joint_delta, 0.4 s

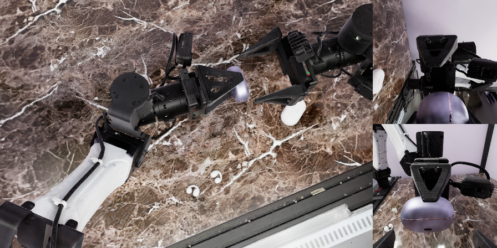R joints 34 97 35 58 -55 -2, 275 -86 177, 11 99 -4, 99 -11 -3, 84. L joints -43 116 62 52 52 -89, 275 -46 182, -9 -100 -3, 2 -3 100, 48. Camera 135 98 757, 18 -7 -98, -37 -93 0

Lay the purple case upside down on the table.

R362461480467345478501 L493413460305433654493
